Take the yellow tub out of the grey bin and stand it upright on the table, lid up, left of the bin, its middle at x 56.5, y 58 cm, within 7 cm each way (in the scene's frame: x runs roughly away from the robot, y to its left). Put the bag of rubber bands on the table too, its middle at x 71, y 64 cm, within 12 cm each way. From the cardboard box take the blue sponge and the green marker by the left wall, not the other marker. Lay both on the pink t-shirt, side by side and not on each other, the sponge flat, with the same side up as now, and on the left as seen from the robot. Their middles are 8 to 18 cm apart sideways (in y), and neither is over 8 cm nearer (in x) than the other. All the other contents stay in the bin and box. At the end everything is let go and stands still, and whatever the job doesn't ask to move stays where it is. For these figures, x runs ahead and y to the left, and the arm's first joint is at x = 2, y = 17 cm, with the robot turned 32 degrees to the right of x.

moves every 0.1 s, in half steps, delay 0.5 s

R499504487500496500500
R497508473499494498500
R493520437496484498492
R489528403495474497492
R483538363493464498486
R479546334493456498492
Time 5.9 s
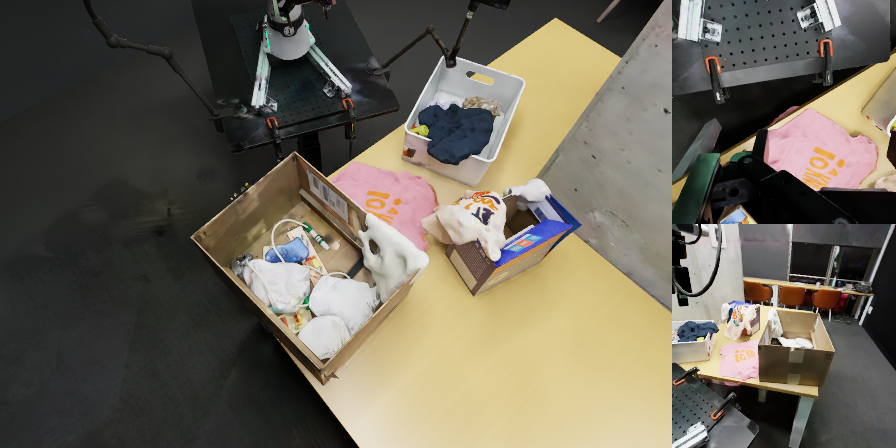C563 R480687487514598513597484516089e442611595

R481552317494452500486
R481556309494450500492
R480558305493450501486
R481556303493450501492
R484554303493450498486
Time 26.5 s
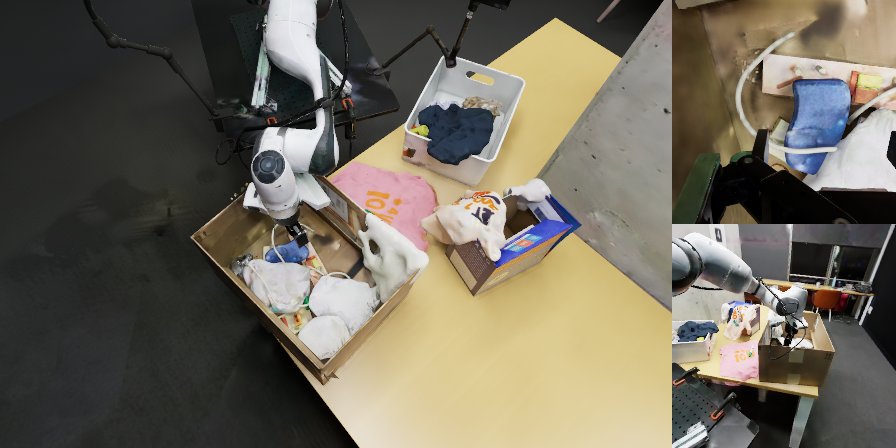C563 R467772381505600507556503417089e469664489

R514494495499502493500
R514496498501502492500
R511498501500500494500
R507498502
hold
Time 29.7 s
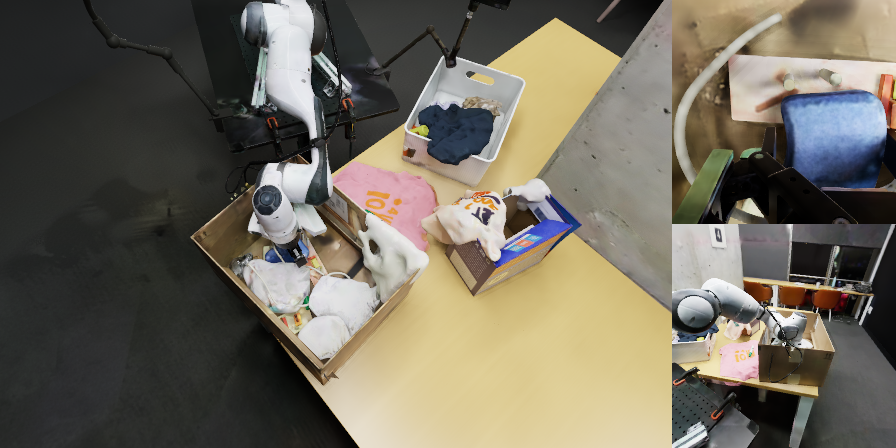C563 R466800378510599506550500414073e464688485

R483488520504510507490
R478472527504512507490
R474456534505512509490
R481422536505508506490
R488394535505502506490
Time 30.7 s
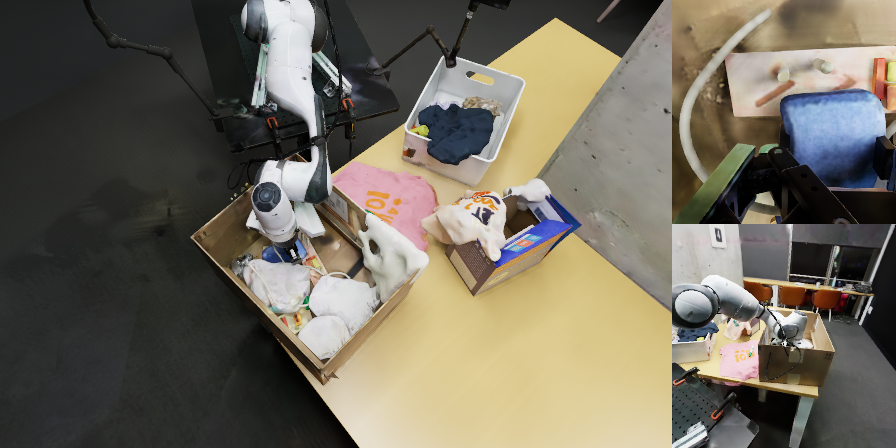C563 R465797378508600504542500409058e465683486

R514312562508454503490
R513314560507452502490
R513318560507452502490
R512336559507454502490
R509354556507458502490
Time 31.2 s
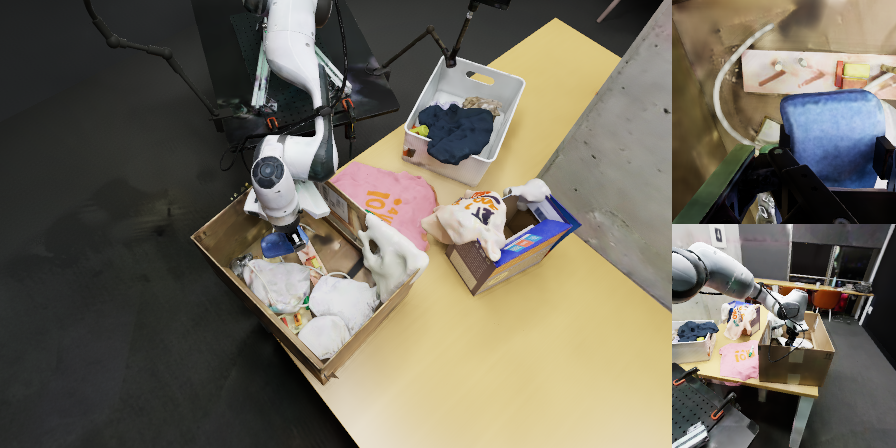C563 R468770376506600503552499414058e468666489

R504392550507466502490
R501424544507474502490
R496458538507482502490
R494480532507486502490
R492490531507488502490
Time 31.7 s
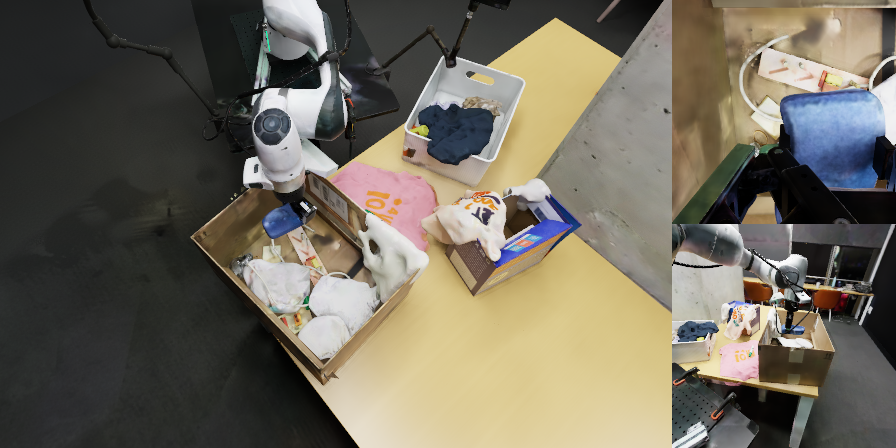C563 R472737379504600504571500430058e469650495

R494492529507490502490
R493492528507490502490
R494490527507492502490
R494490524506492500490
R497490518
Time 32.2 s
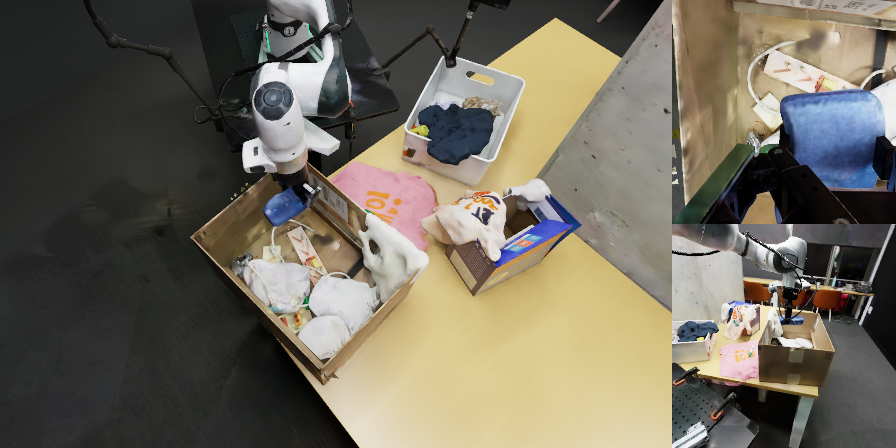C563 R474726382504600505577500437058e468644498

R499492514
R499496508
R500500506
hold
hold
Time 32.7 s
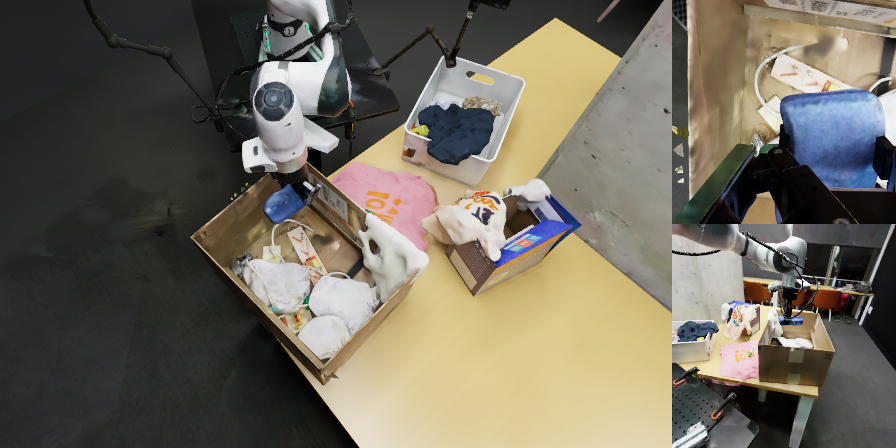C563 R473726384503600508580502440058e468644498

hold
R502500496
R500500494
R500500494
R500500494
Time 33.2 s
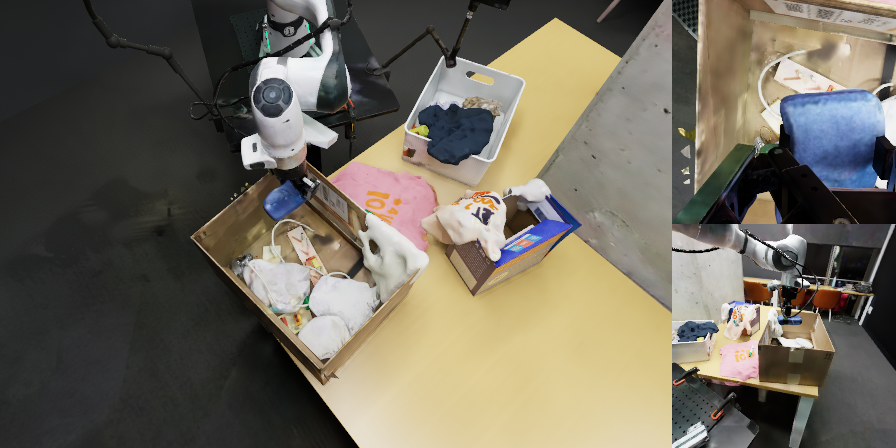C563 R473725386503600509580503441058e468642499

R500500494
R500500494
R511500504497496500490
R521500511497490500490
R549502537497474500490
R573504561499460498490
R599506589500446497490
R614504608500436497490
R620504621499430496490
R619504627499428496490
R616506629499426496490
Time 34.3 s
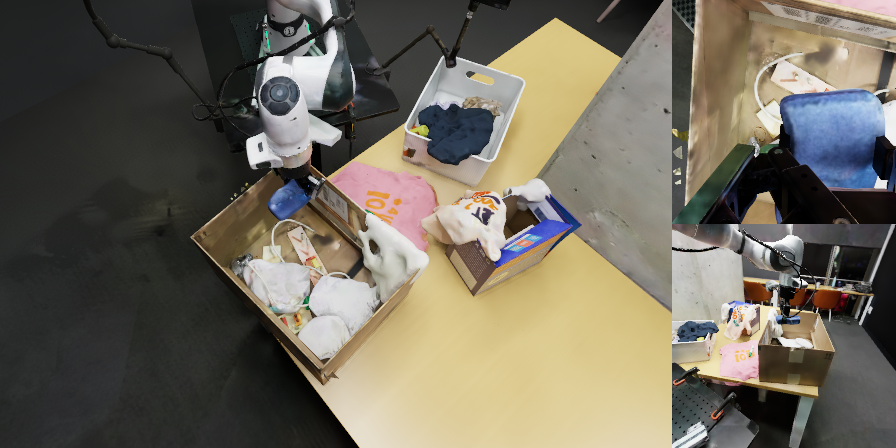C563 R476725387502600508584502446058e470640501

R611508626499426496490
R610520619498426494490
R609530612496428495490
R604554597497430497490
R599572586499434498490
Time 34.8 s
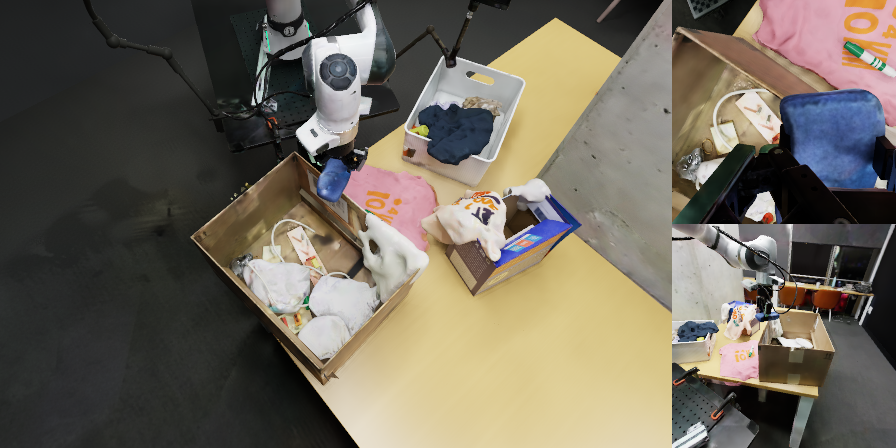C563 R500726404500600508599502485058e475629512

R588600561499440498490
R580622539499448498490
R566650511500458500490
R556672491501466502490
R548686473501472502490
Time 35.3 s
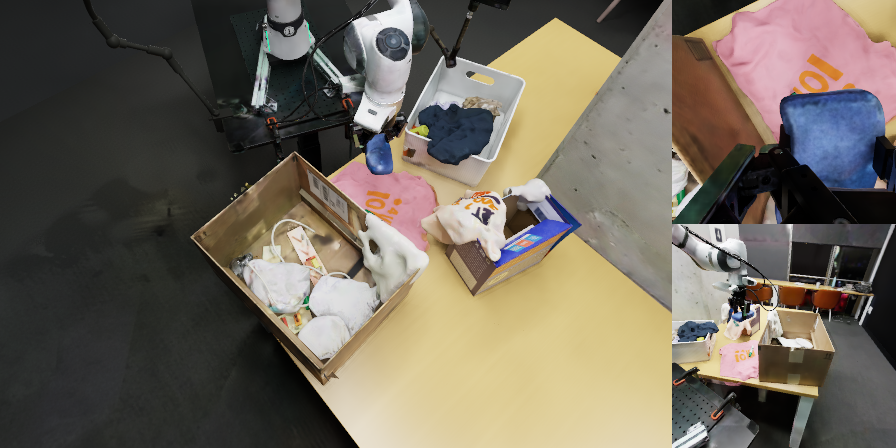C563 R525732425498600508595499532058e478623522

R548692461501476502490
R547680453500478503490
R547668451500482503490
R538638453500486500490
R530614455500492500490
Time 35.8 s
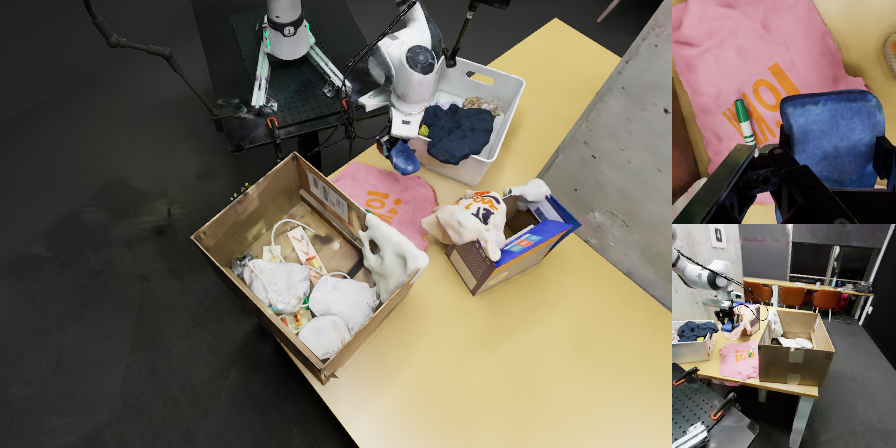C563 R540755436496600508580499560058e486629519

R519598462
R512590465
R508580469
R506572471
R505552472
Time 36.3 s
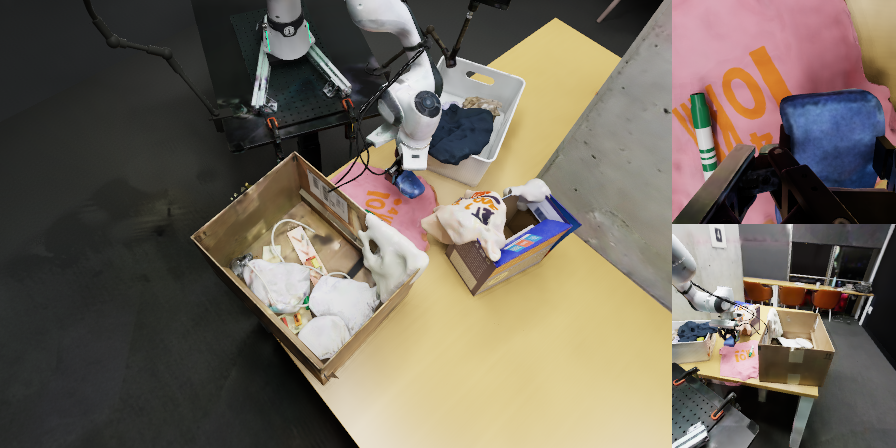C563 R546784434493599509571499570058e495647508

R503534473
R502520475
R501514477
R500512479499502498520
R498514480499502498520
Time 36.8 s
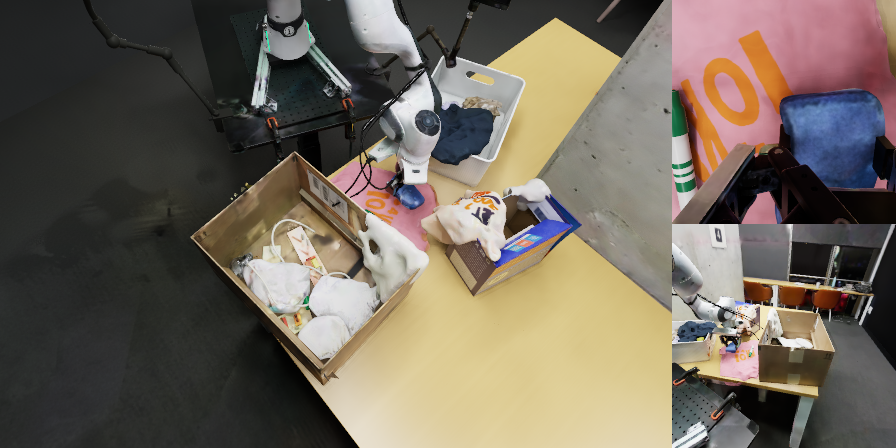C563 R548797433493599509570499571058e498657505

R498516483499502498520
R497514487500500500513
R499510493
R503504497
hold
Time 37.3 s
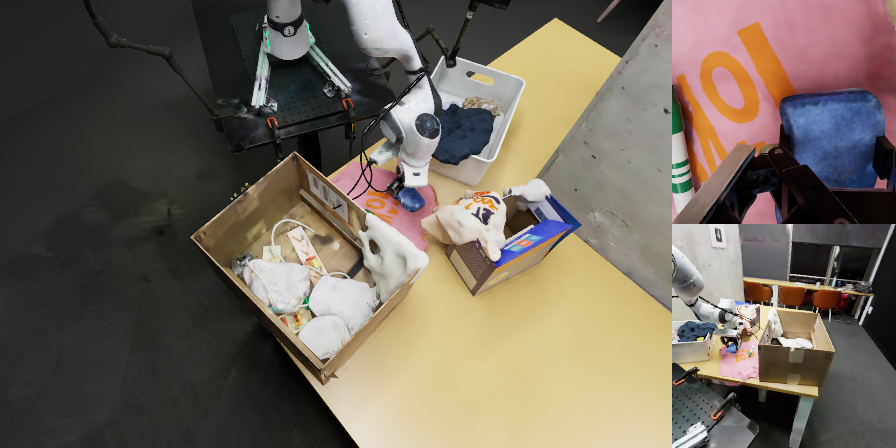C563 R548799432493599508570499571061e499660504

R503496503
R501494504
R498496504
R497496505
R497496505
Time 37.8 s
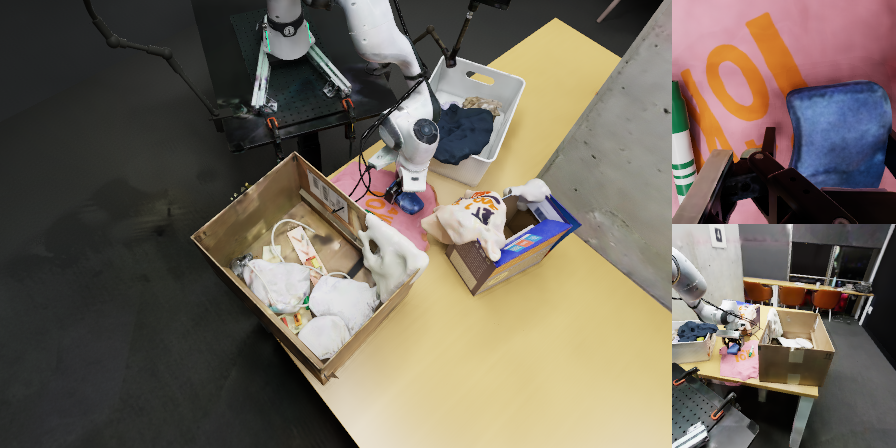C563 R548801429493599508570499571078e498663503

R497496505
R497496505
R497496505
R497496505
R497496503
R497496503
R497496503
R498496501
R497482503
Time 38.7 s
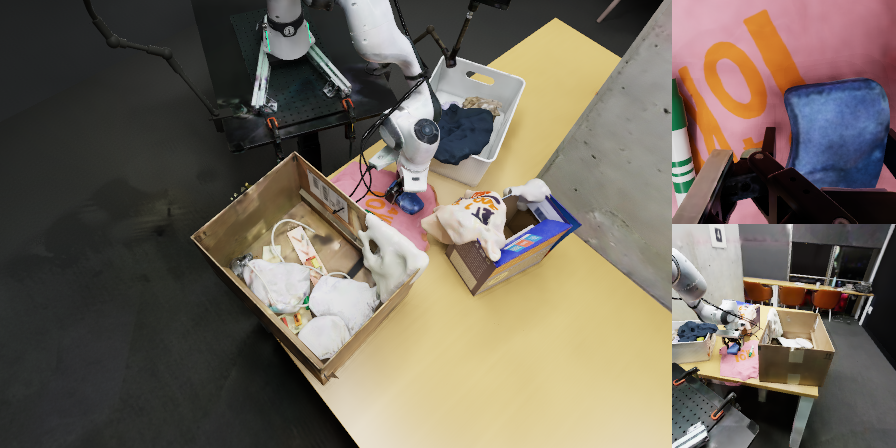C563 R548801429493599508570499571078e499663503

R495470504
R489432509497498497500
R483400520496494495500
R469368541488478489491
R458348561481464482491
R448340583476452476484
R440340601473444473491
R446348611473446473484
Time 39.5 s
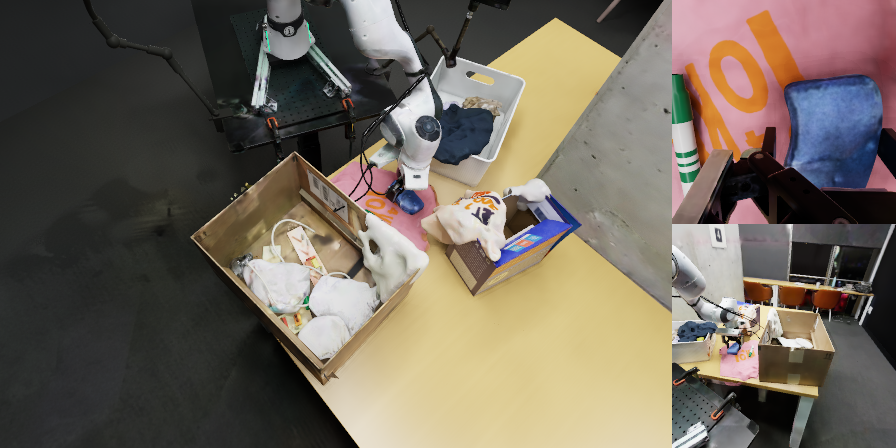C563 R549797429494600507570499572078e497658504

R457358618473448473491
R484380618477458477492
R507400614480468480500
R542426612487480485500
R571446611489488488500
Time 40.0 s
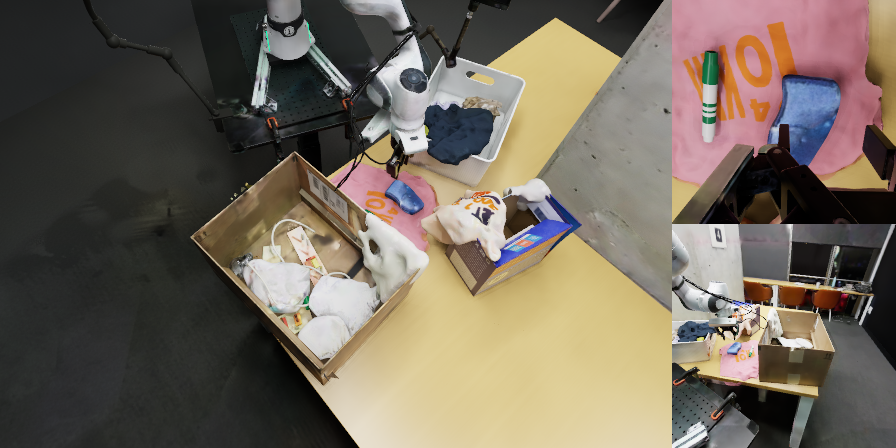C563 R545771436504600496550502587058e487634515

R590460602492496491500
R599470594495502491500
R582478569496506493500
R561482542496506493500
R533486513496508495500
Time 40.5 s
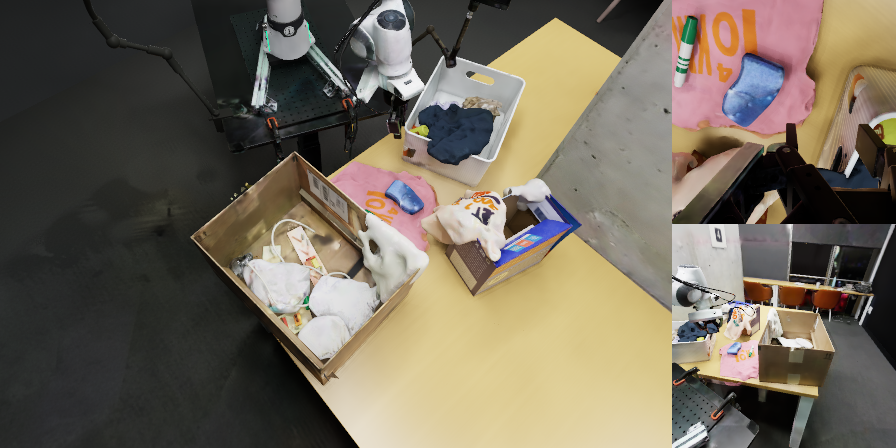C563 R546752457517598488526507596049e475616532

R517488495496508495500
R511488488496508495500
R508488485496508495500
R508488485498508494500
R508488485498508494500
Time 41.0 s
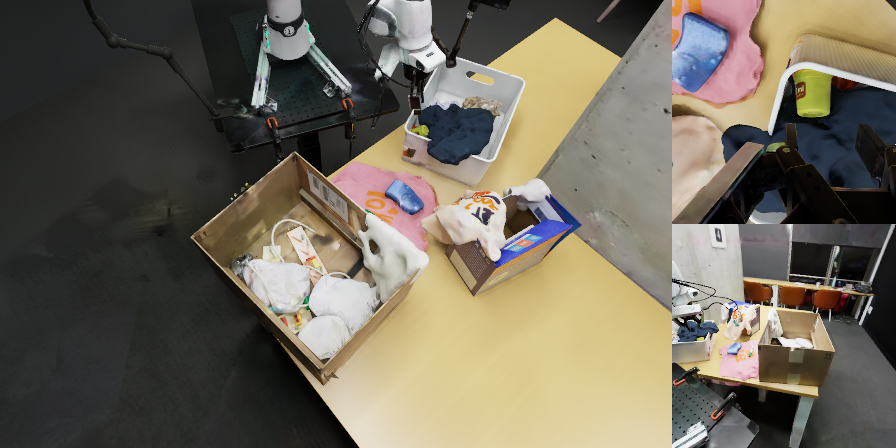C563 R560749475519597488522508597049e477613539

R509490486498506494500
R508494491497504497500
R506496495
R504500499
R504500499
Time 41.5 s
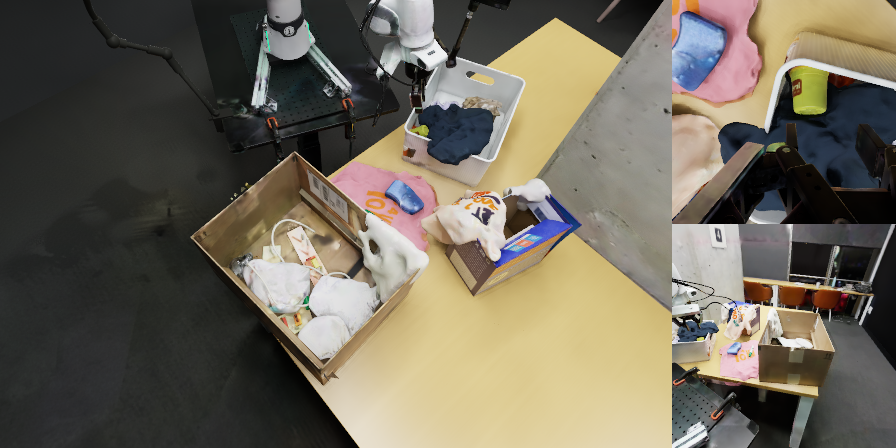C563 R561749475519597487524508597049e477613539

hold
hold
hold
hold
hold
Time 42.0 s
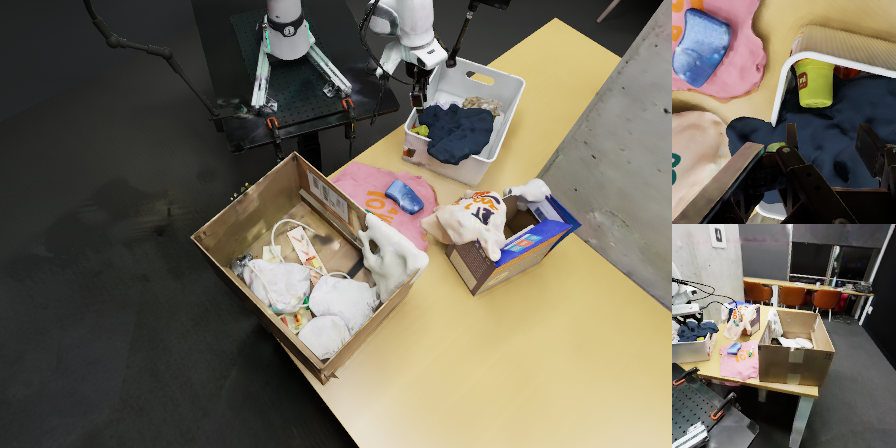C563 R562747474520597486526509596049e477613539

R503516500
R504528499
R510560496
R515588492
R518598490
R519598488
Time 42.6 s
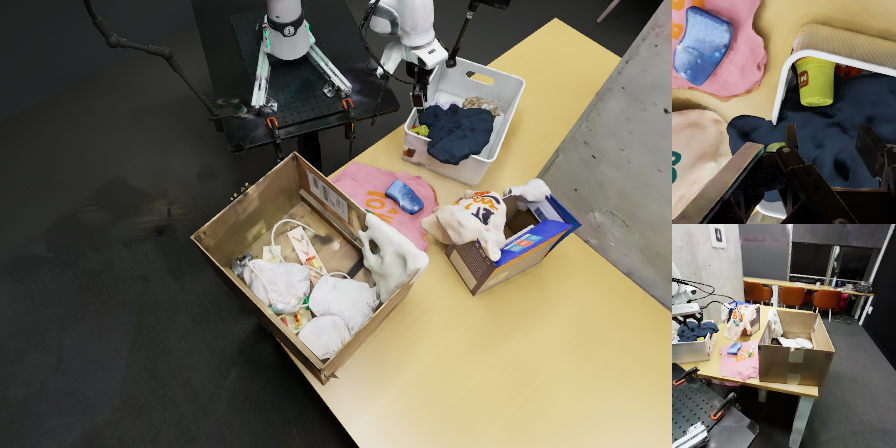C563 R562747474520597485526509596049e478614539

R522588486
R522576486
R522566486
R521560487
R518548490
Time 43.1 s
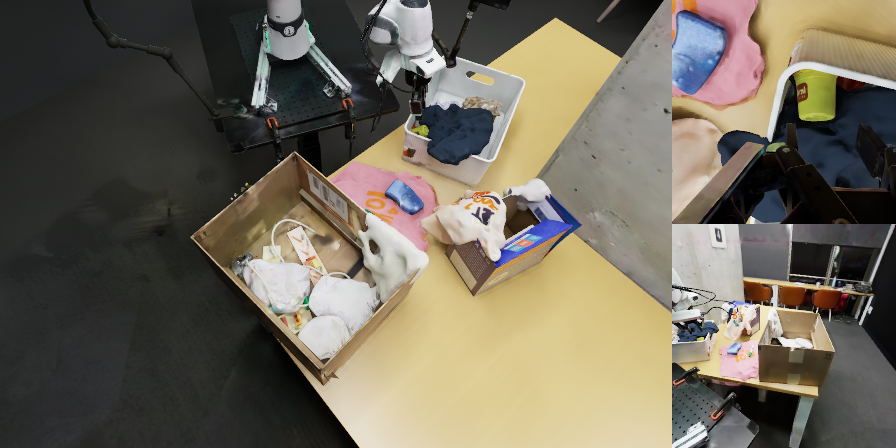C563 R562757474520597485526510596049e482617535

R515540490
R512528492
R508520493
R506514495
R503512495
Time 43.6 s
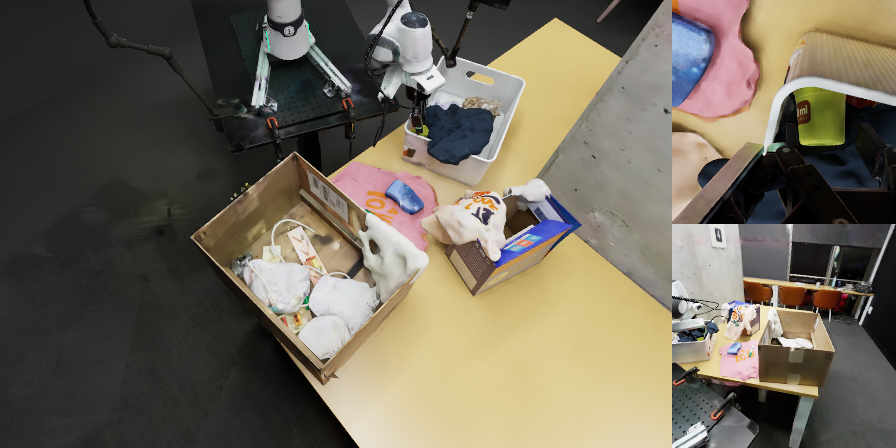C563 R564768472520597486526509596049e489623529

R503512495500500497460
R503512495500500497460
R503512495502500499460
R502510496502500499463
R503492500500500500463
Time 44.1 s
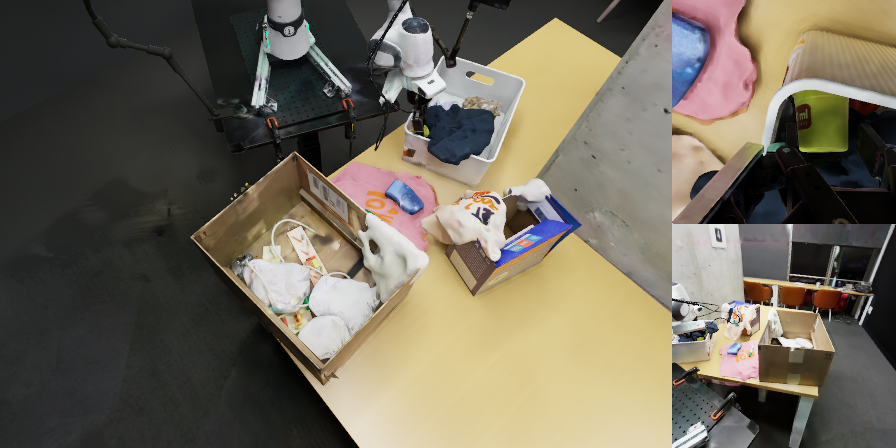C563 R566771472520597486526509596049e491626527

R504476502500500500463
R504444505
R507412508
R498384507
R485366508
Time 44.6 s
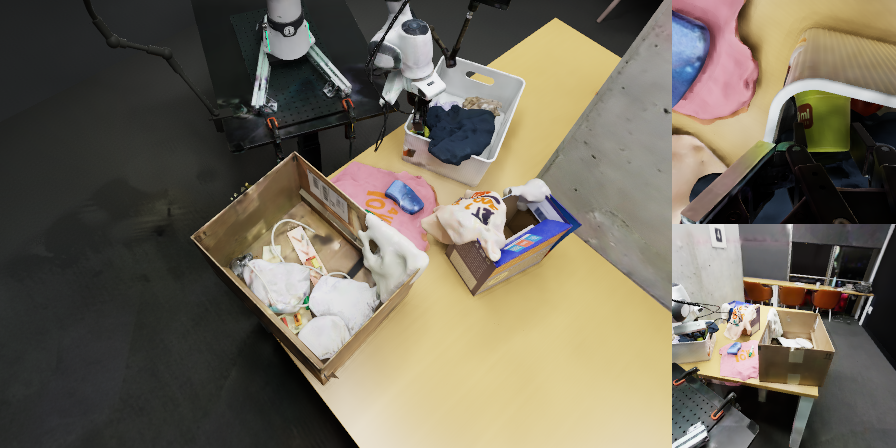C563 R566772471520597485526509596038e491626526

R454366493
R426374480
R416402478
R417426485504496505490
R441454509504496505490
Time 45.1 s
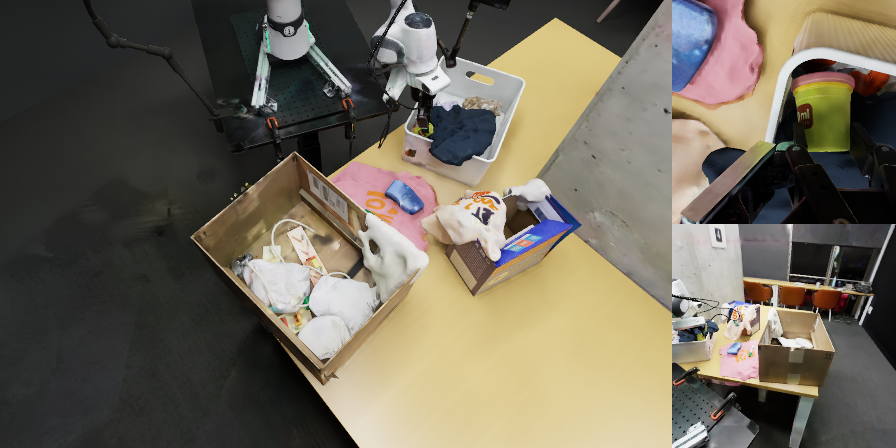C563 R569764470522596484526510596038e488624528

R464472526505494503490
R479482534504494502490
R484484533504494502490
R484482530503494503490
R483482526503494503490
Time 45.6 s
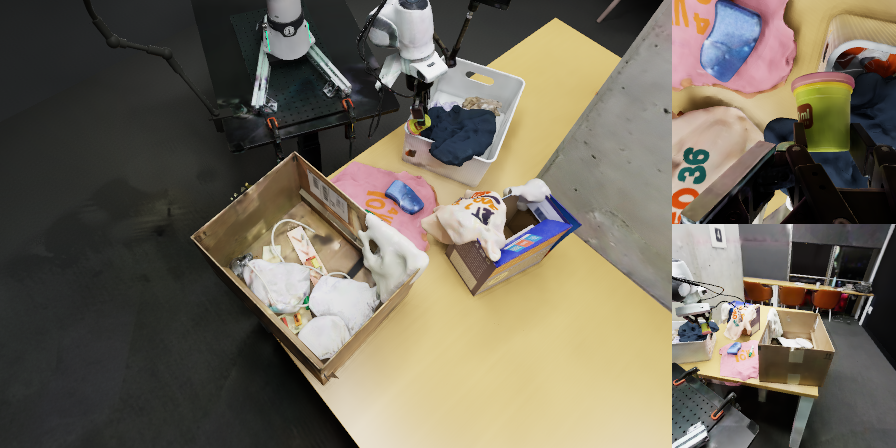C563 R561747461521596483529510595038e478616534

R483480523
R486482515
R491488508
R497496503
hold
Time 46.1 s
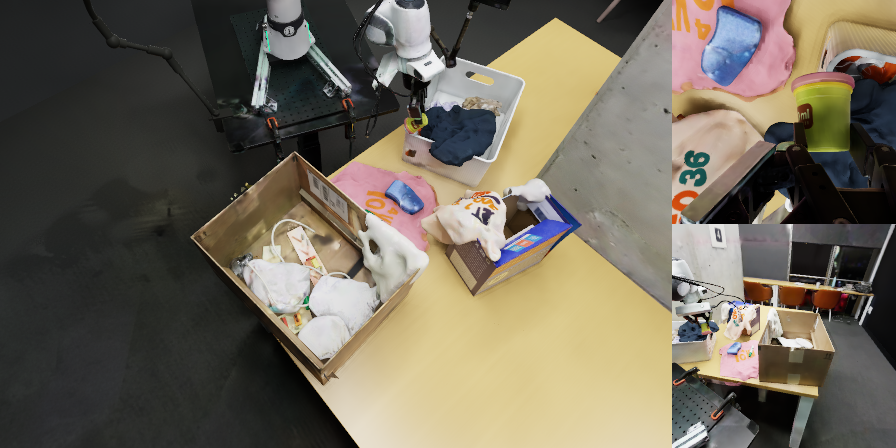C563 R559747463521597485527509596038e477615535

R503506497
R505506496
R505504496
R505504496
R505504496
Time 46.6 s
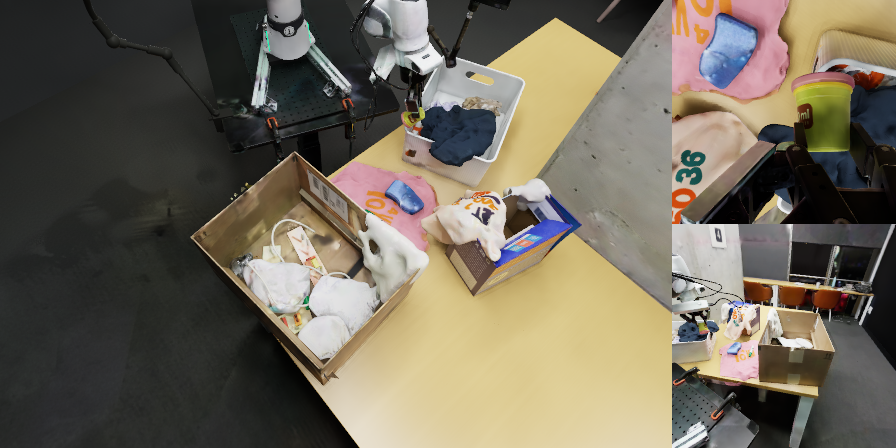C563 R557744465520597486526509596038e474613539

R505504496
R505504496
R505504496
R505504496
R506502495
R506500495
R506500495
R505500496
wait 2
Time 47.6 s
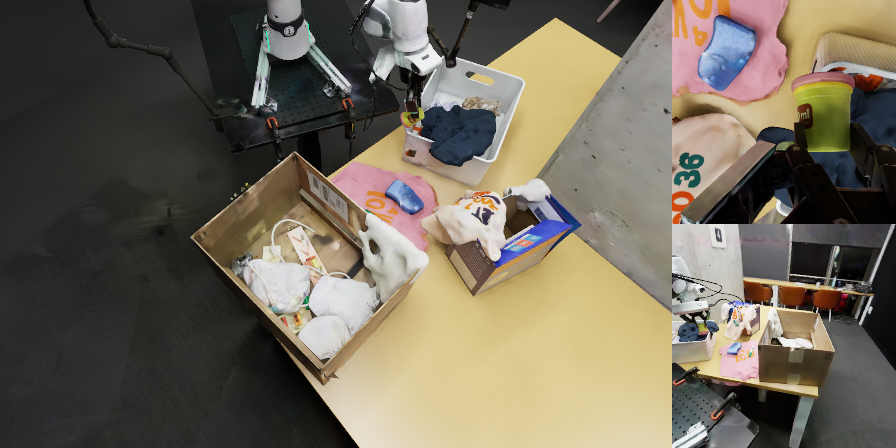C563 R557744466520597486526509596038e474613538

hold
hold
R490500495501504502490
R484502490504508505490
R458506476511518512490
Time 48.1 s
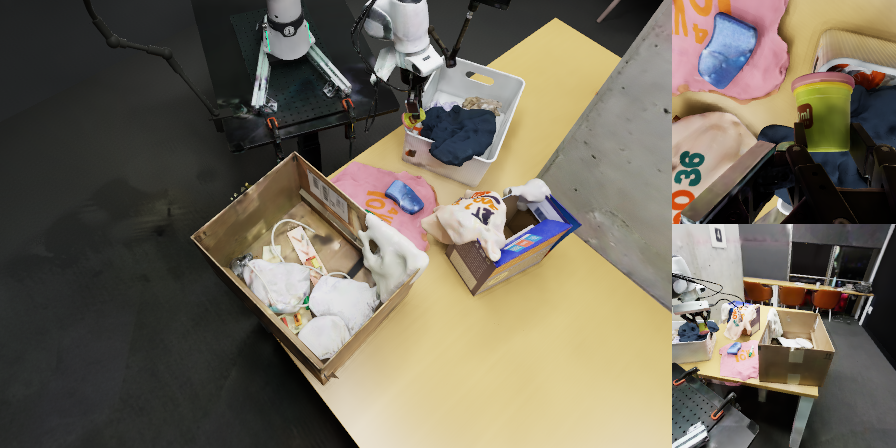C563 R557745465520597486526509596038e475613538

R436510463517526522490
R408512447524536530490
R394514434527542537490
R388524428530546540490
R390534423530546543490
R411546432527538540490
R430552439525530537490
R445564447523524538490
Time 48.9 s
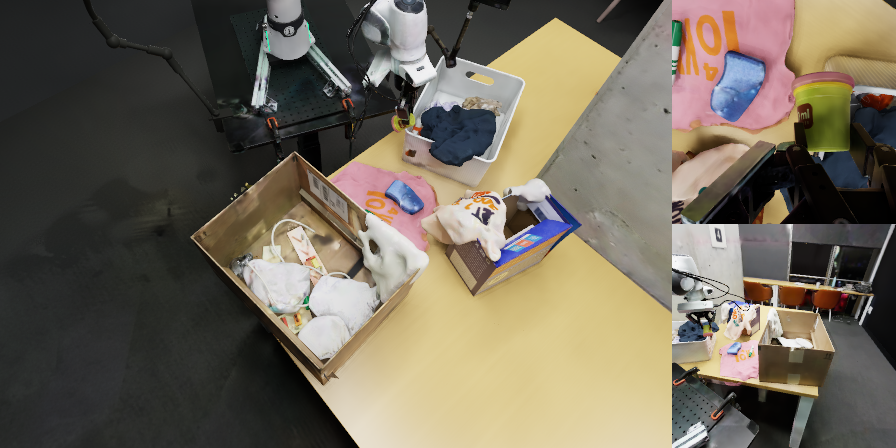C563 R548746460510599493536503593038e475614535

R452572449523520538490
R458594446524516543490
R461616441527512546490
R471630440528508547490
R477638440525506547490
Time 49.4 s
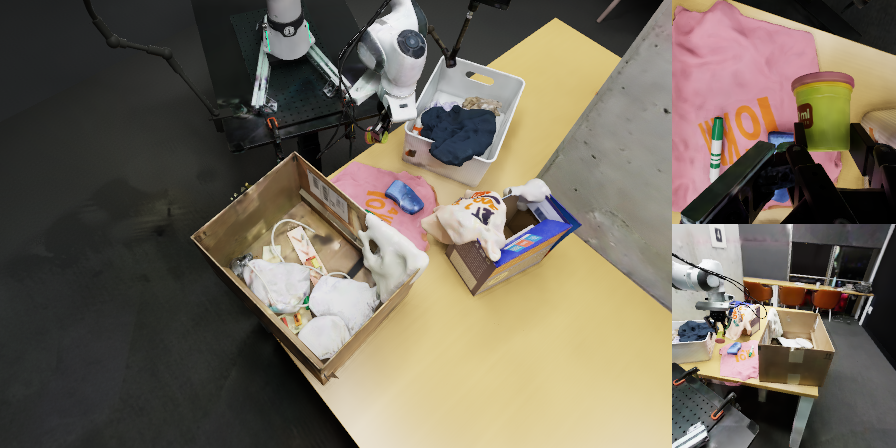C563 R529752449489599512556496583038e478622524

R485626444523504544490
R488612447519502539490
R493586456511502530490
R497568463504502523490
R497554473499500517490
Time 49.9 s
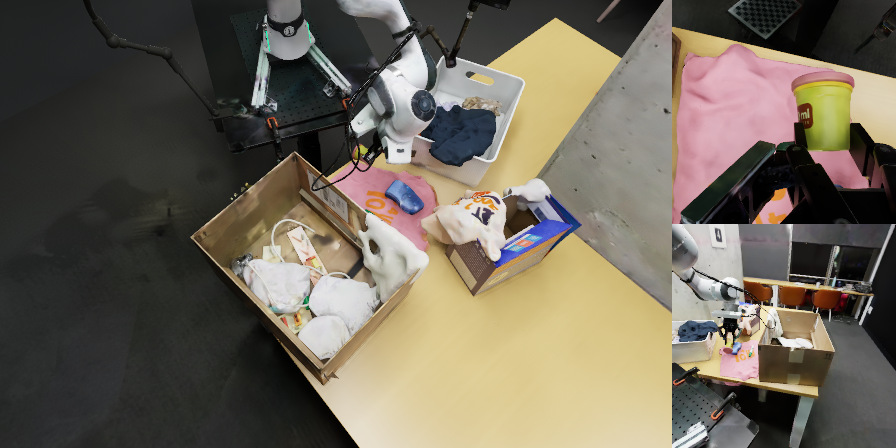C563 R521769443469590531562494578038e487641508

R496546480498500515490
R494538484498500513490
R492534488496500511490
R491522489496500511490
R489508494496498511490
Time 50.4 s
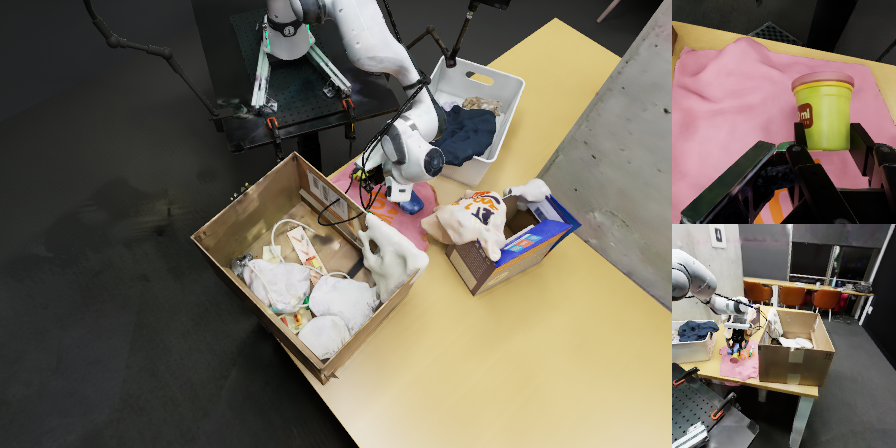C563 R520788438458580542564494577038e494670498

R489498494496498511490
R489494494496498511490
R488494495496498511490
R487496498496500511490
R490496498497500508490
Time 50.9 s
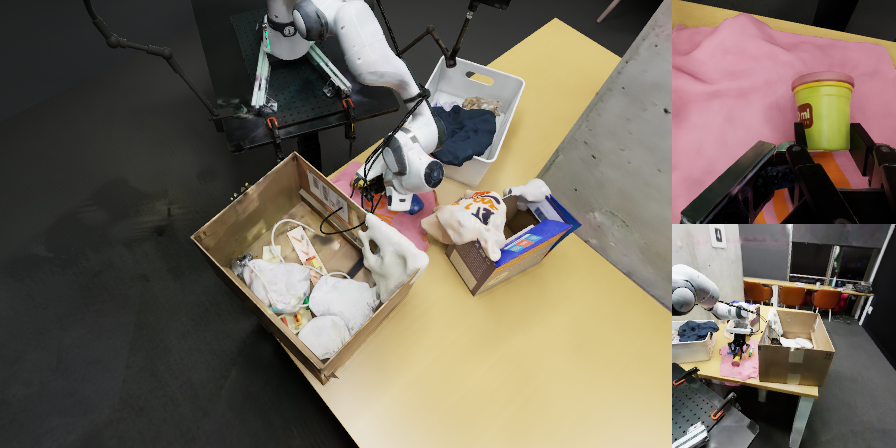C563 R520797436456580542564495576038e496682497

R494496500498500507490
R497496500498502504515
R497498500500502503515
R498500501500502500515
R500502500500500500508
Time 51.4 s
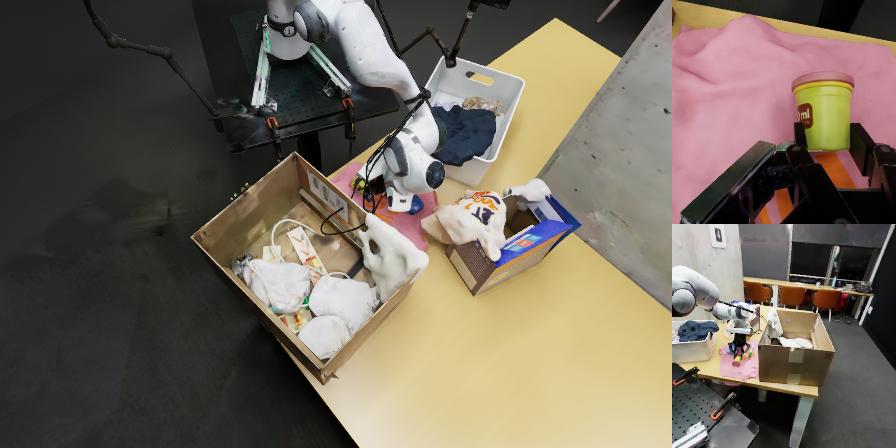C563 R520797435454579541564497577038e496683497

hold
hold
hold
hold
hold
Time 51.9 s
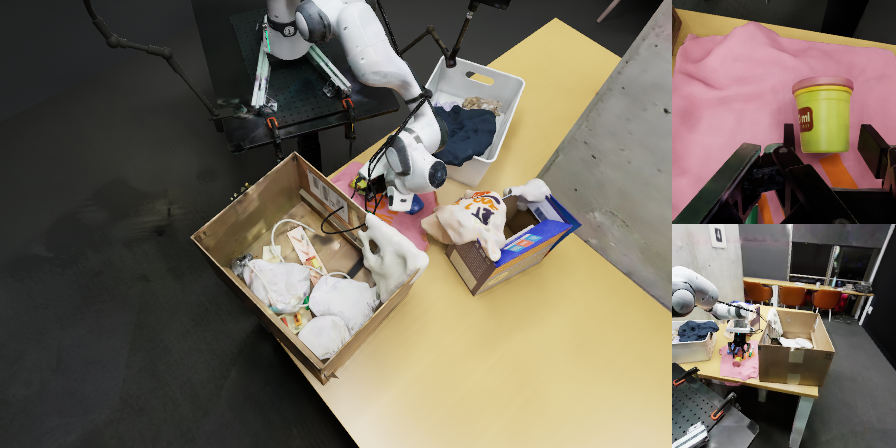C563 R519796435452578541564499577053e497684497

hold
R502502499496500495500
R500502500495500494500
R500504500488500484500
R495500507484500479500
R491494514479502470500
R486484523477502464500
R484480533474502461500
R483476544474502459500
R483476550473502457500
R482476553473502457500
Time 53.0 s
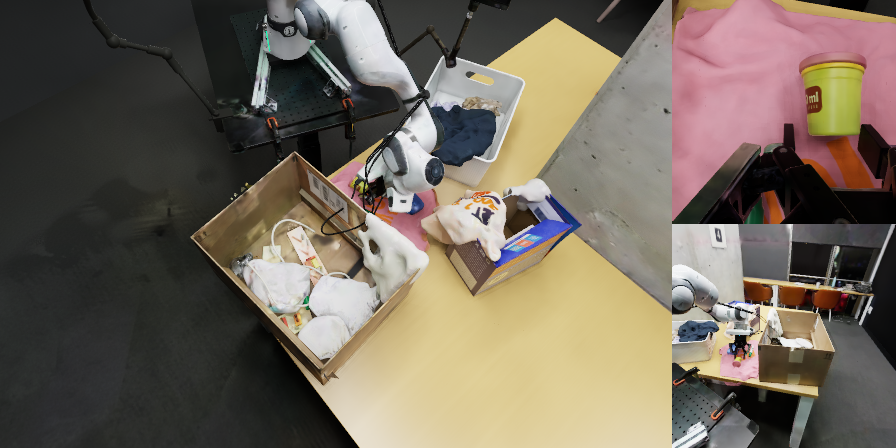C563 R521800432457584534563501578053e496680497

R482478553473500457500
R483478550473498457500
R483478547472498456500
R483476541472496456500
R482476537472496456500
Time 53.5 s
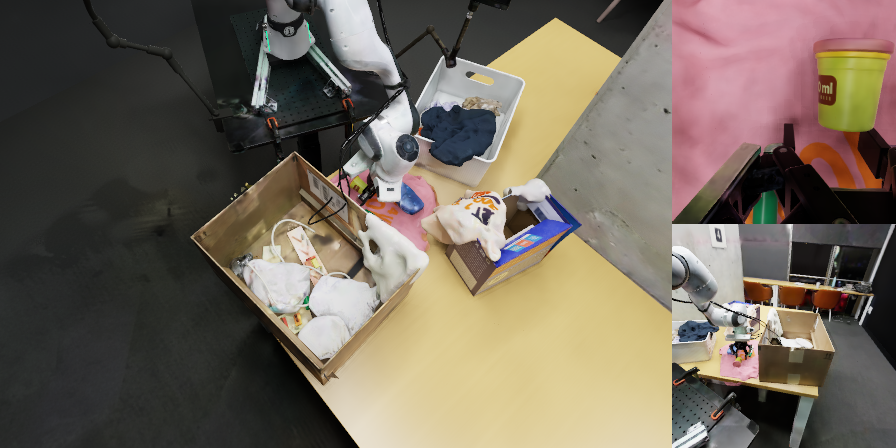C563 R521802429478596516563501578053e489661498

R484476533471496458500
R484476530473498463500
R486476526475498466500
R489480523480496475500
R492484518486496481500
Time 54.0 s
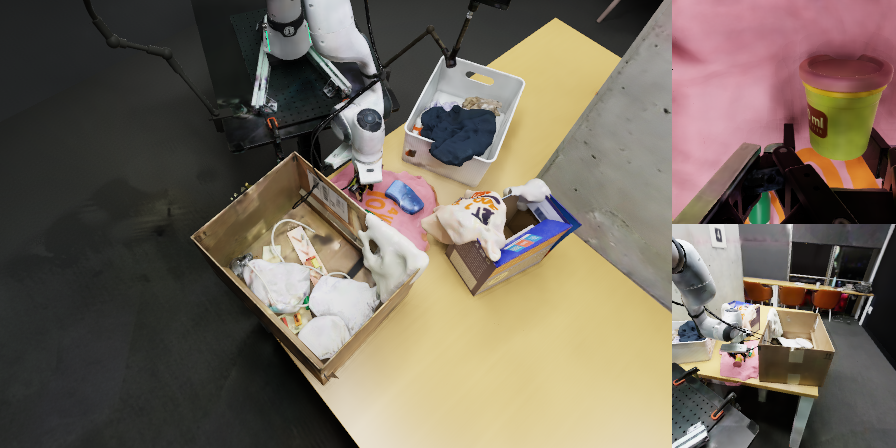C563 R521804432505600496563500577053e480651498

R493486514491496489500
R498488510493496492500
R499486508495496497500
R498486507496494498500
R495488510496494498500
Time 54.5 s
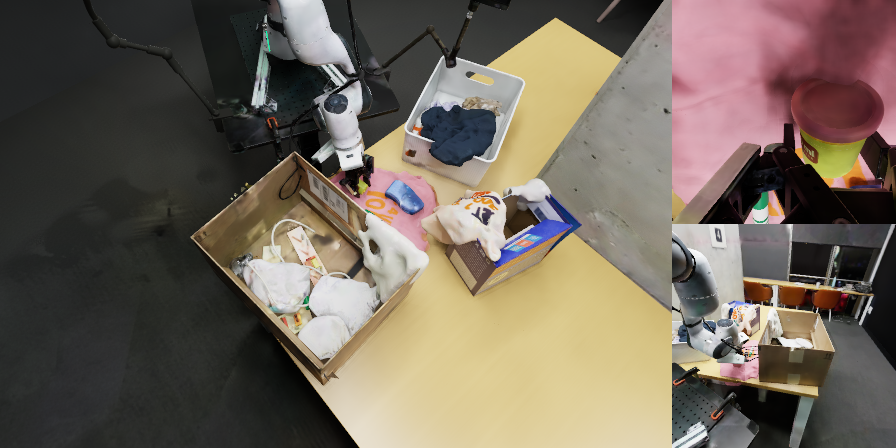C563 R519802434526595481564498577053e468651495

R494490508
R492490507
R493492504
R496492501
R498492501
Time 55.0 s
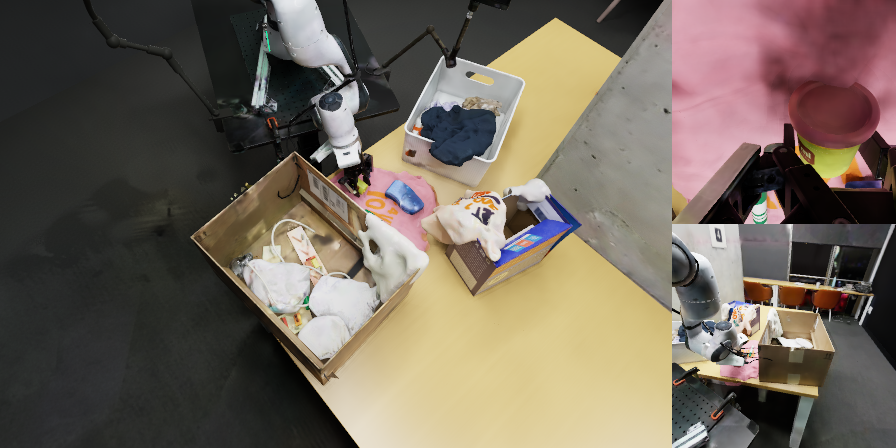C563 R520802434529593479563498578053e466651494

R500494500
R500496500
hold
hold
hold
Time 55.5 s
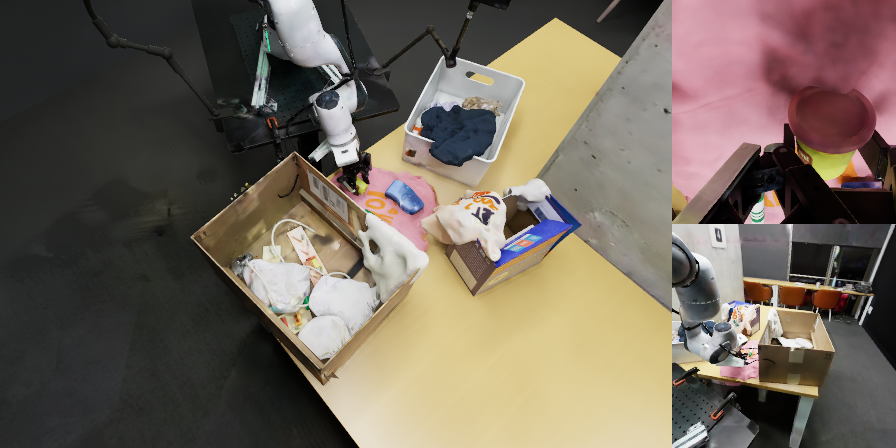C563 R519801435530593478562498579053e464651493

hold
R500502500501502502460
R500504500501502502460
R500502500501502502460
R500502500501502502460
R500488500501502502460
